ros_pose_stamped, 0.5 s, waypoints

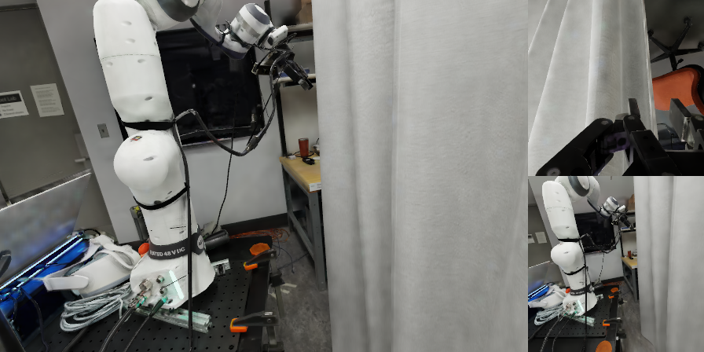R 380 454 498, 54 -23 -81, 40 92 0, 34. Camera 306 -537 478, -12 95 -29, 99 9 -14
pose: {position: {x: 0.3796, y: 0.4536, z: 0.4976}, orientation: {x: 0.194, y: 0.931, z: -0.062, w: 0.302}}
gripper: {position: 0.0342}

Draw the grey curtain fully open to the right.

pose: {position: {x: 0.3998, y: 0.4542, z: 0.5142}, orientation: {x: 0.197, y: 0.893, z: -0.088, w: 0.396}}
gripper: {position: 0.0350}
